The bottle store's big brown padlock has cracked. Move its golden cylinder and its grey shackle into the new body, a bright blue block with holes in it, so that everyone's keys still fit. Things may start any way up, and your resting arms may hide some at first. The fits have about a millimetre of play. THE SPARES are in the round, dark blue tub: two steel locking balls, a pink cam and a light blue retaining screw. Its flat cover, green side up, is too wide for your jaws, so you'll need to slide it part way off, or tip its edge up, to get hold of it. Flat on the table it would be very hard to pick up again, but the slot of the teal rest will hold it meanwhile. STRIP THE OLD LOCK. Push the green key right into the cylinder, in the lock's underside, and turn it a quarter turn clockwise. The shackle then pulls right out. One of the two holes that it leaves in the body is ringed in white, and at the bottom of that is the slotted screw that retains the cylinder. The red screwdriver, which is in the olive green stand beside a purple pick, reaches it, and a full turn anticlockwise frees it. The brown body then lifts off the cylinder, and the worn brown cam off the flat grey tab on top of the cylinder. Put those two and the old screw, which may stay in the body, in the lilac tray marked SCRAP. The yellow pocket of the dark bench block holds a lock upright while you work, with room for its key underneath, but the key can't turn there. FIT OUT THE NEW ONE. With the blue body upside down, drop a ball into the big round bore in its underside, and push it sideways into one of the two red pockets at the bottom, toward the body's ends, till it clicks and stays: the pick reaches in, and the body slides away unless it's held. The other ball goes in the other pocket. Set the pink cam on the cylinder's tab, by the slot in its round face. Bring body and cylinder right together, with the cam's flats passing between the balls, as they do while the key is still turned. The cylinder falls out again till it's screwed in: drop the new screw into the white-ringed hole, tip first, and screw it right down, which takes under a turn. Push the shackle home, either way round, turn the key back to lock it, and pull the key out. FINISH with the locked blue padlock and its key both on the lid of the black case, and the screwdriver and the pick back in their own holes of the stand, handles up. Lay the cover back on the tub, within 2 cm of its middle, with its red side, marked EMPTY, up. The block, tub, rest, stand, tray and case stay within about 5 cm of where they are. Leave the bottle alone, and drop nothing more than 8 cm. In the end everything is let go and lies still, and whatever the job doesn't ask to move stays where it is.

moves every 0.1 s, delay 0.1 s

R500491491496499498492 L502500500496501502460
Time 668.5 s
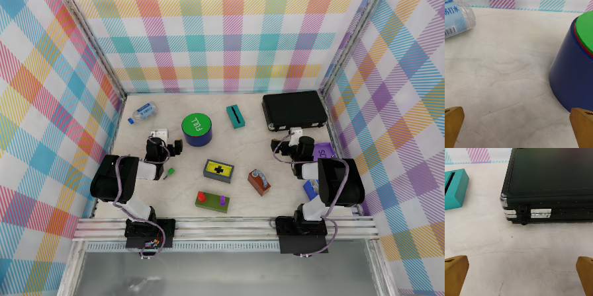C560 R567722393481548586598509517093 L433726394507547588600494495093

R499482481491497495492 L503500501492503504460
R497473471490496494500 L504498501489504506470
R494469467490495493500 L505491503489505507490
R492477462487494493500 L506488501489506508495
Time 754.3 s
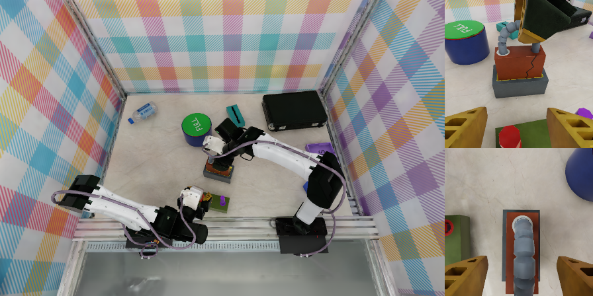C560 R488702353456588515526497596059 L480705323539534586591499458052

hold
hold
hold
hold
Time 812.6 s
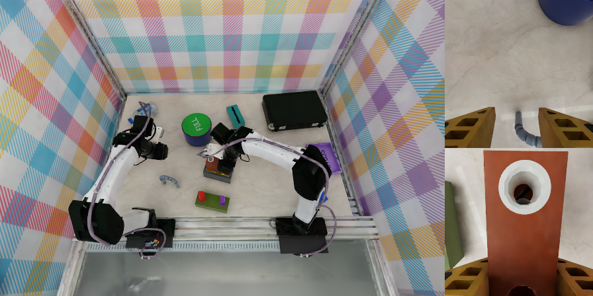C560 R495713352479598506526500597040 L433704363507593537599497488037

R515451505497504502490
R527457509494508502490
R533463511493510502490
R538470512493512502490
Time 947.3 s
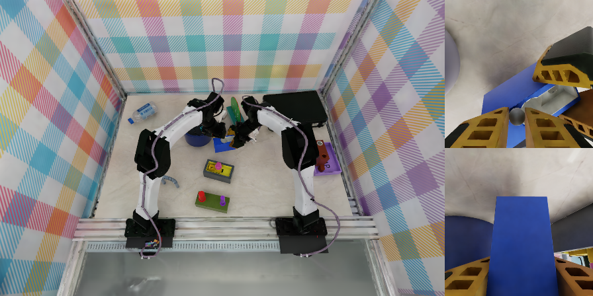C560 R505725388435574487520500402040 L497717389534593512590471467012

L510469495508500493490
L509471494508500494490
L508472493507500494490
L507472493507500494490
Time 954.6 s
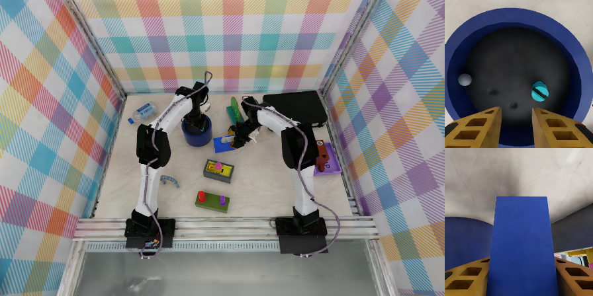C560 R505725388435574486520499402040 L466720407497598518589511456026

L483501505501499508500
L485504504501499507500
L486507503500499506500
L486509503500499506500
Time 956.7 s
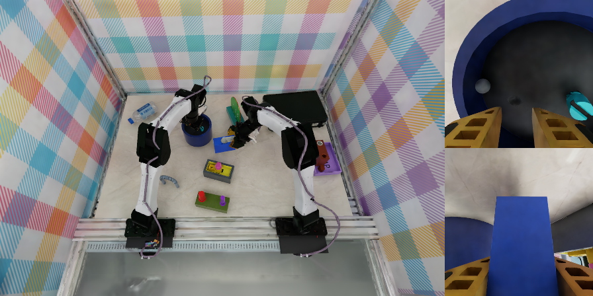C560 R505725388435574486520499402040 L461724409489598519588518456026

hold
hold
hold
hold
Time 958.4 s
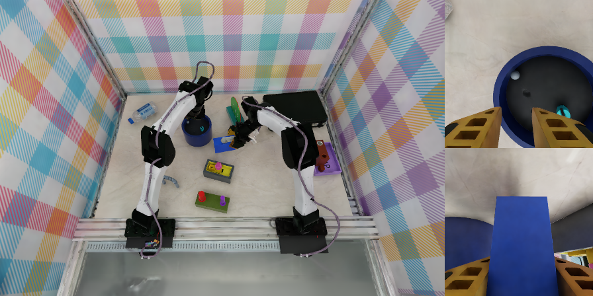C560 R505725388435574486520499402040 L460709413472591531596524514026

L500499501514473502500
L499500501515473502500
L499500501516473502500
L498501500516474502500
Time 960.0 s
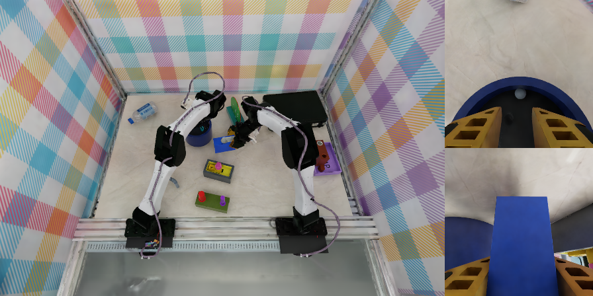C560 R505725388435574486520499402040 L456717416443573537554499584026

L494509504503499503500
L493509503503499503500
L494505504503499503500
L494504503503499503500
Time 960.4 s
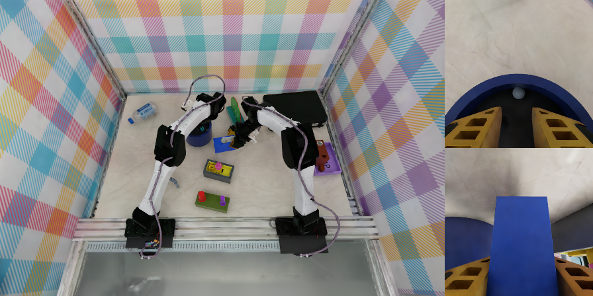C560 R505725388435574486520499402040 L456720416443573537553499585026

L494501503503499503500
L494501501502500503500
L493500500502500504500
L493500500501500504500
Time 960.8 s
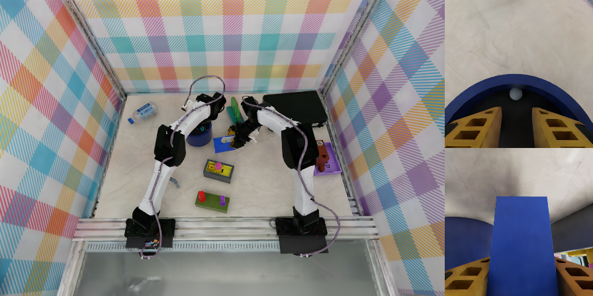C560 R505725388435574486520499402040 L456721417443573538553498585026

L494496501502500503500
L495494501502500502500
L496495500
L498494500
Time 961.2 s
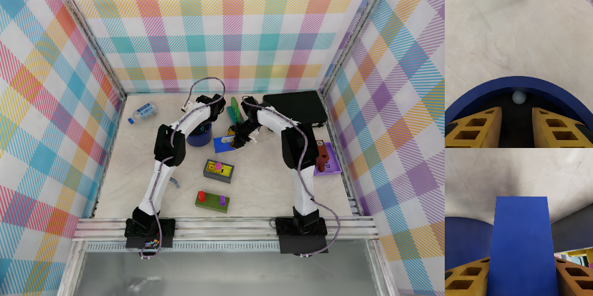C560 R505725388435574486520499402040 L454723417441571537553499585026

L500492501
L501491501
L501491500
L501492500
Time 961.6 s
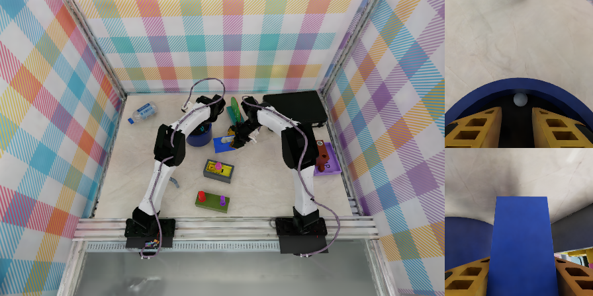C560 R505725388435574486520499402040 L454722417440571538553499585026

L501494500
L500497500
hold
hold
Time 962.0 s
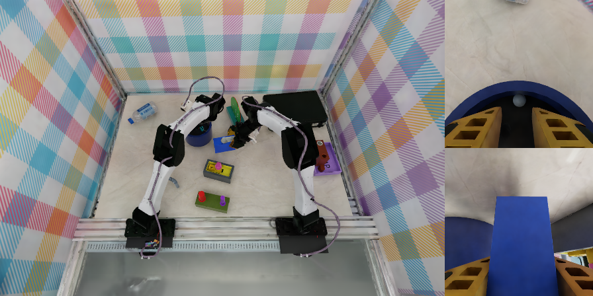C560 R505725388435574486520499402040 L454720417441571539553498585026

hold
L499504502
L498508504
L496510504
L496513505
L496515504
L497515503
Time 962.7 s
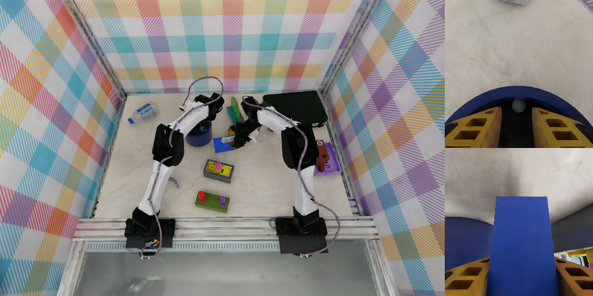C560 R505725388435574486520499402040 L453721418441571539553498585026

L497515503
L497515503
L498512503
L499510502
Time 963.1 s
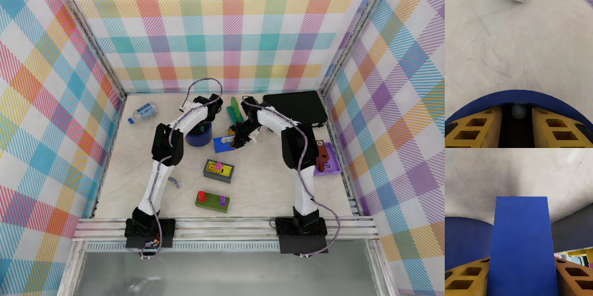C560 R505725388435574486520499402040 L452724419441571539553498585026

L499508501
L498508501
L498508501
L498508501
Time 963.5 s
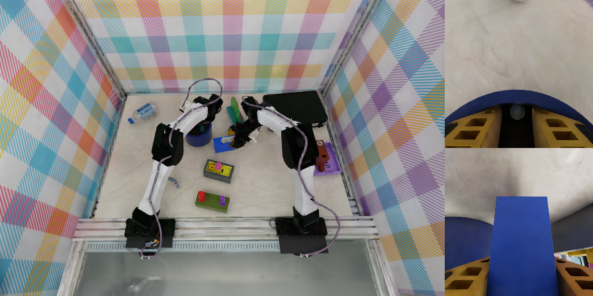C560 R505725388435574486520499402040 L452724419441571539554498584026

L499507501
L499505501
L499505501
L499505501
L499505501
L499505501
L499505500
L499505500
L499504500
L499504500
L499504500
L499504500
L499504500
L499504500
L499503500
L499503500
L499503500
L499503500
L499503500
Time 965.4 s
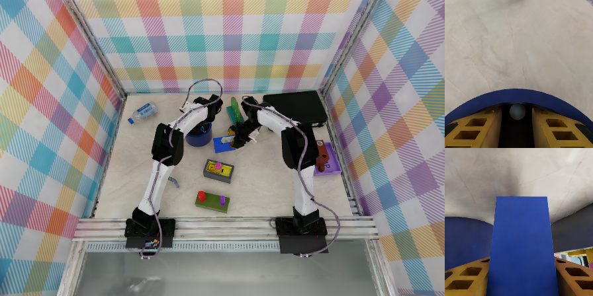C560 R505725388435574486520499402040 L452725419441571539554498584026

hold
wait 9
L497503501500499501495
L496504501500499501495
L497504501
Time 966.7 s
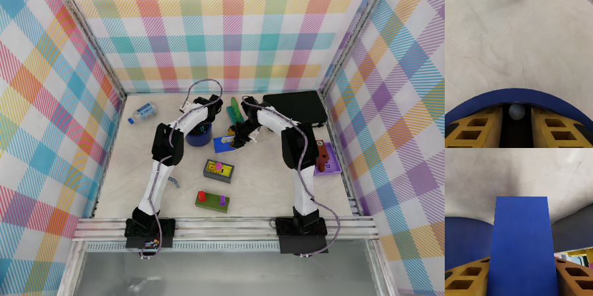C560 R505725388435574486520499402040 L452725419441571539554498584022

L497504501
L497504501
L497504500
L497504500
L497504501
L497504500
L497504500
L497504500
L497504500
L497504500
L497504500
L497504500
L497504500499500501479
L497504500499500501479
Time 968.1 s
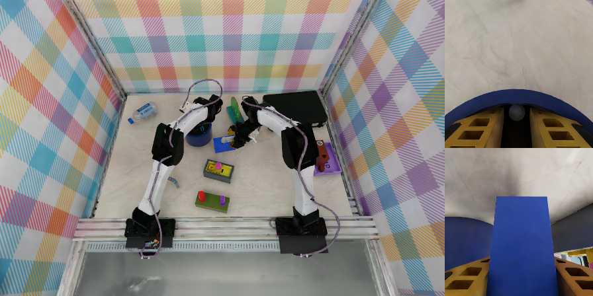C560 R505725388435574486520499402040 L452725419441571539554498584013

L498504500499500500489
L498504500499500500489
L498504500499500501489
L498504500
L498504500
L498504500
L498504500
L498504500
L498504500
L498504500
L498504500
L498504500
L498504500
L498504500
L498504500
L498504500
L503495497
L507486494
L508469494
L508452494
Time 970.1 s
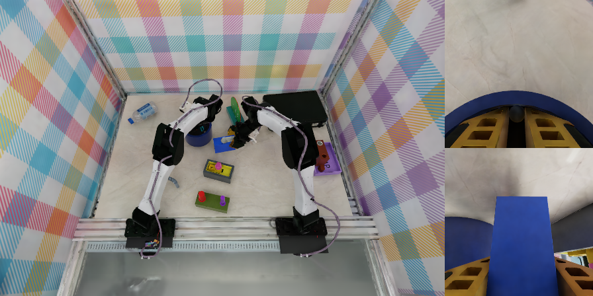C560 R505725388435574486520499402040 L452725419440571538553499585013

L519437488502502494490
L528428480504504489490
L540433470504506484490
L536445470502506485490
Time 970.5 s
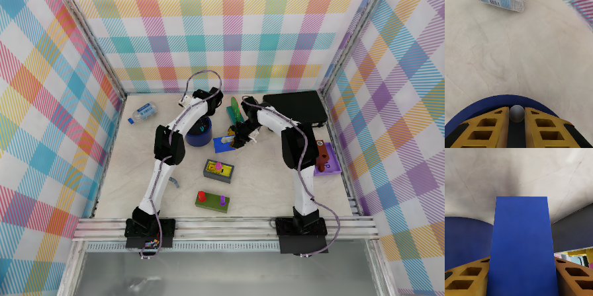C560 R505725388435574486520499402040 L454715419443573538552496585013

L547438467505508480490
L538445473506507483490
L542447471507507481490
L547453468507508478490
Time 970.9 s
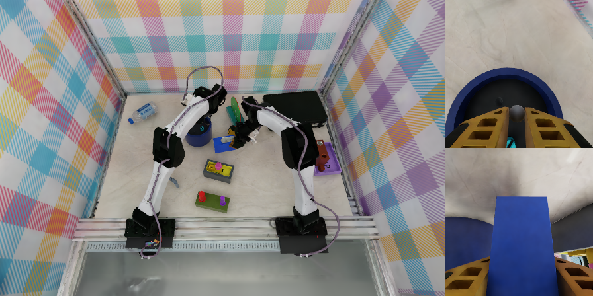C560 R505725388435574486520499402040 L462707415454578542554487583012

L546460472507508479490
L553463471508509476490
L557465472509509474490
L551467475509508476490
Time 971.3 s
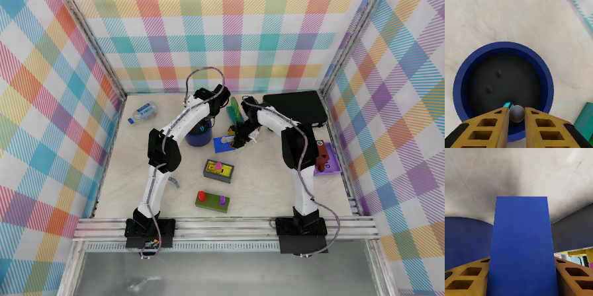C560 R505725388435574486520499402040 L471705408467583545555478580012

L554470474510508474490
L556473473510508473490
L553474474509508474490
L554476474510508474490
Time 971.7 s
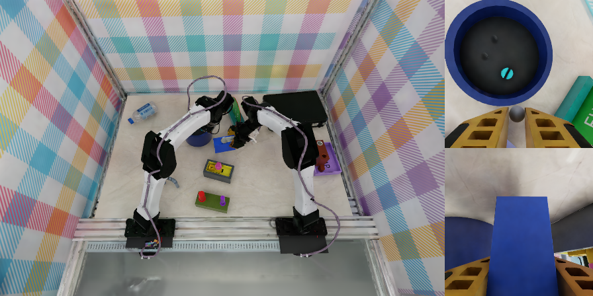C560 R505725388435574486520499402040 L480708401481586548554468578012

L551478475510507474490
L547479475509506475490
L546475479509506476490
L540469485509506480490
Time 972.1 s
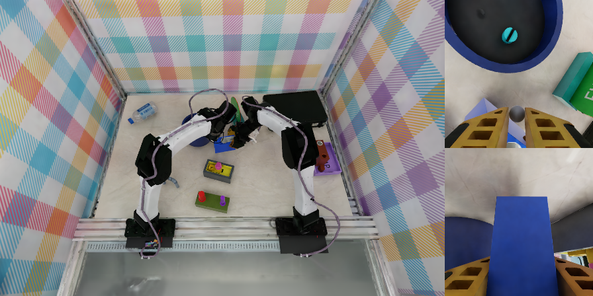C560 R505725388435574486520499402040 L488714396494586551551459576012

L536468485508506482490
L533469484507506483490
L530470482506506484490
L530470482506506485490
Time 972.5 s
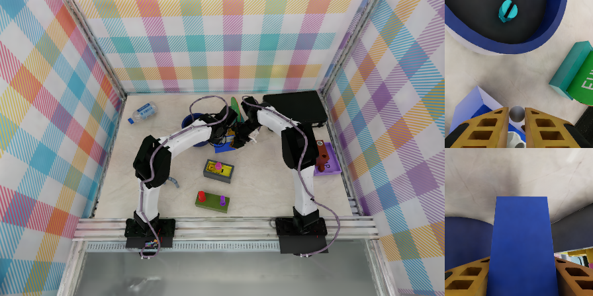C560 R505725388435574486520499402040 L491716394500585553548454575012

L530468484506506485490
L529470483506506486490
L529472482505506486490
L528473481504507487490
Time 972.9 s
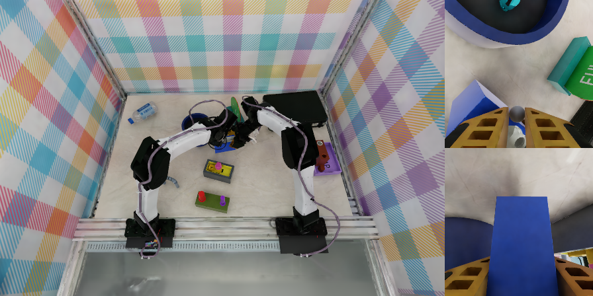C560 R505725388435575486520499402040 L492716393503583556545449573012

L527473482503507489490
L525473483503507490490
L524472483502507490490
L523472483502507491490
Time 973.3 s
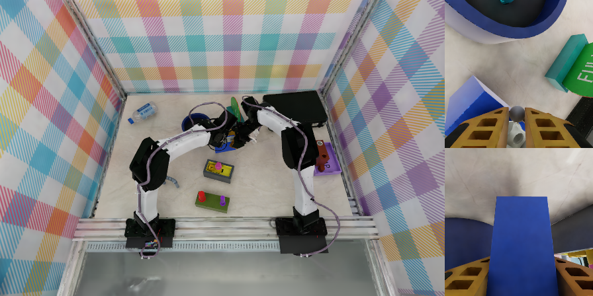C560 R505725388435575486520499402040 L493716393505582556544447573012

L523472483502507491490
L523473483502507491490
L519473486502506492490
L511477494503503494490
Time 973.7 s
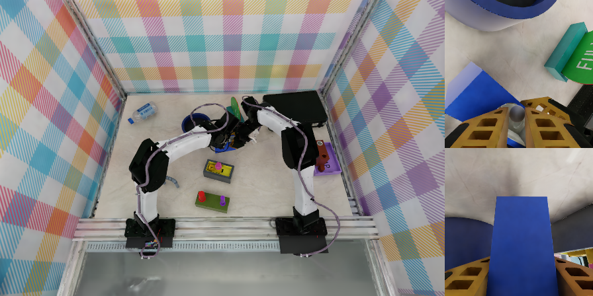C560 R505725387435574486520499402040 L499713389512582556545445570012

L503485500502500497490
L500494502
L500499502
L500499502
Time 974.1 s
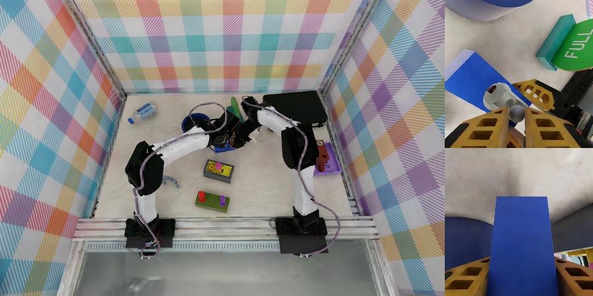C560 R505725387435574486520499402040 L499710389515581557544443569012

L500499502
L500499502
L500499502
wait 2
L499502500
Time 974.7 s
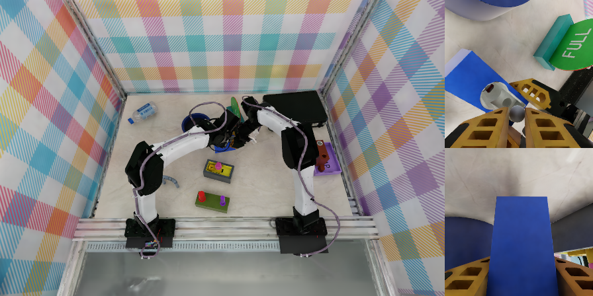C560 R505725387435574486520499402040 L500709389515580557544442569012

L499503500
L499503500
L499502501
L499502501
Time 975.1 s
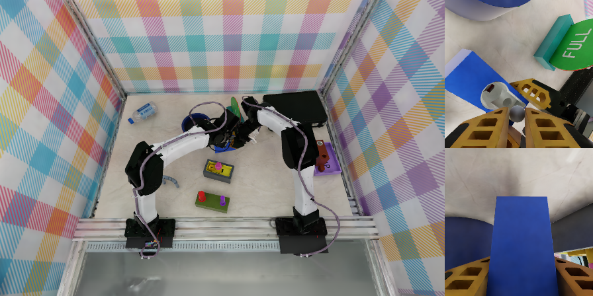C560 R505725387435574486520499402040 L500708389515581557544443569012

L500507500500501500490
L500512500
L501515499
L500516499
L500518499500502501490
L501518499
L501520499
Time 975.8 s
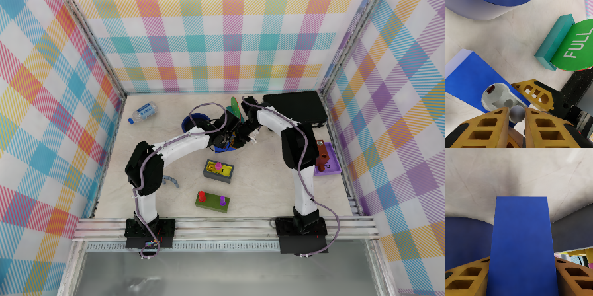C560 R505725387435574486520499402040 L500710389515580558543442569012

L501521498500503501490
L501520498499503502490
L501518498499503502490
L502515499500503501490
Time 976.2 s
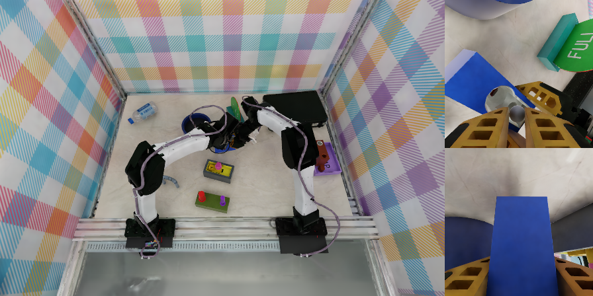C560 R505725387435574486520499402040 L500712389516580558543442569012

L502514499500503501490
L501515498499503502490
L501515497499503502490
L501513497499502502490
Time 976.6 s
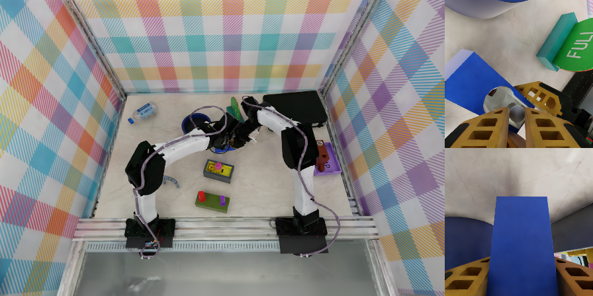C560 R505725387435574486520499402040 L500713389516580558544442568012

L501509498
L502503499
hold
hold
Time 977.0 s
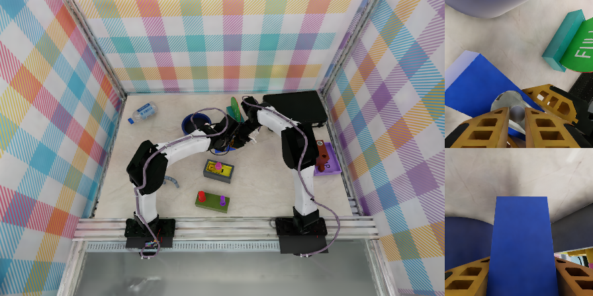C560 R505725387435574486520499402040 L500716389516580557546443568012

hold
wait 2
L499500499499500500515
L499500499499500500515
L499500499499500500512
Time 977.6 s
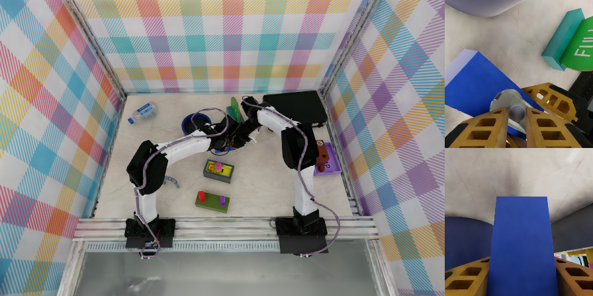C560 R505725387435575486520499402040 L501715389517579558545441567025

L497502497
L497502497
L497502497
R499499500500500499490 L498488497
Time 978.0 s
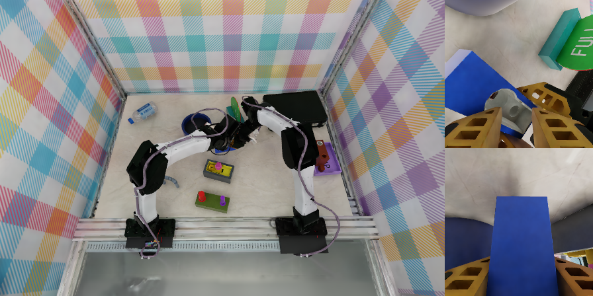C560 R505725387435575486520499402040 L501715389517579558545441567025

R499498500501500498490 L498474498
R500497501501501497490 L496464497498503503500
R500497502501501496490 L495456498499505504500
R500496502502501495490 L492459491498510508500
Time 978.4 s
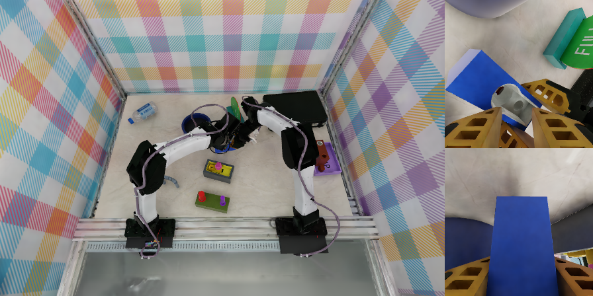C560 R505725388435575486520500402040 L500711387514583554549447569025

R500495502502501494490 L487465484497514511500
R501496501501501493490 L486467472497517513500
R502497500500501492490 L487463464497520512500
R503498500500501493490 L493462472500515507500
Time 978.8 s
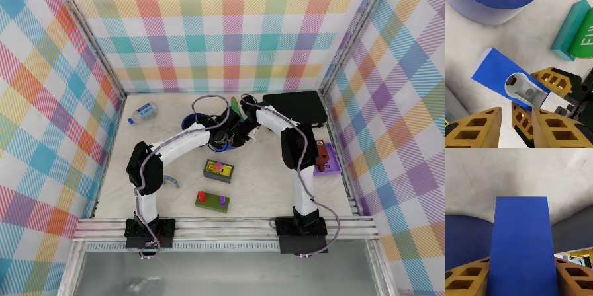C560 R504723389437577488521502402040 L497707380509589545566461564025

R504500499499501493490 L497459471502515504500
R504502497499501493490 L497461469503515504500
R504502498499501493490 L497464469503515504500
R503502498499501493490 L497464466503515504500
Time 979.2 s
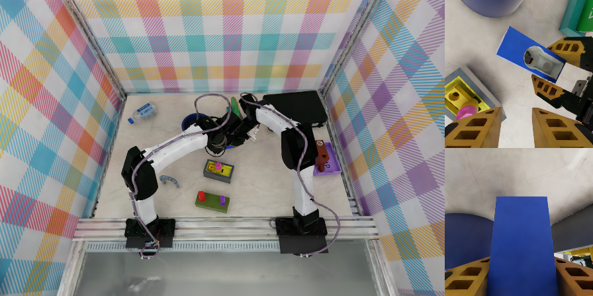C560 R504723389439578489521502402040 L497701370510591541578467553025

R503501499499501492490 L496466464504515504500
R503501499499501492490 L496468464504515504500
R503504498499501494490 L495471462504515504500
R504507497498501495490 L492475461505515505500
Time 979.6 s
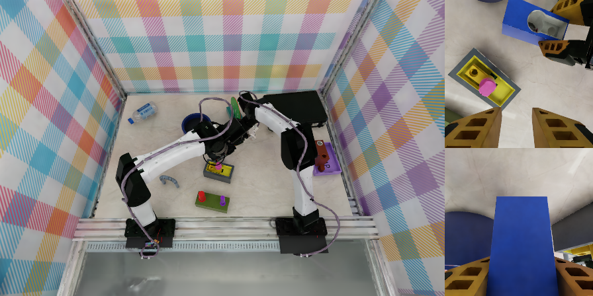C560 R504721389441580490521503402040 L499695357513591539588471539025

R504508497497501495490 L491480465505514505500
R504508497497501496490 L489486464505514506500
R503507498498501497490 L489489464506515507500
R501506499 L490491470506513506500
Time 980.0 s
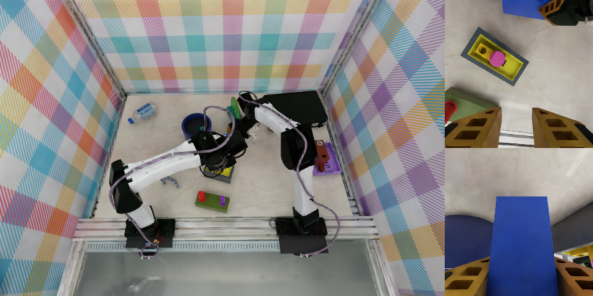C560 R505721389443582489520501402040 L499693343514592536595476523025

R500505500 L491494469507514506500
R500505500 L491498470507514506500
R500504499 L491499475507512505500
R500504500 L493503476507512505500
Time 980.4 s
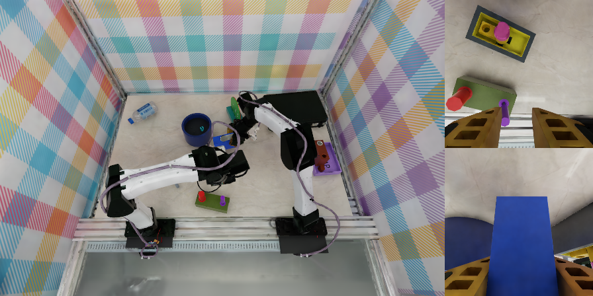C560 R505722389444582489520501402040 L499695329513593534599484505025

R500504500 L494507476508513505500
R500504500 L495507478508512505500
R500503500 L498509481508512503500
L500509487508510501500
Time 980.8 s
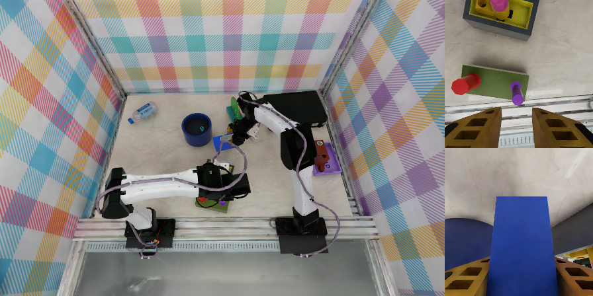C560 R505722389444582489520500402040 L498701318510594533599494490025

L501510489508509500500
L504506492508507499500
L506501497507505497500
L506501504507503496500
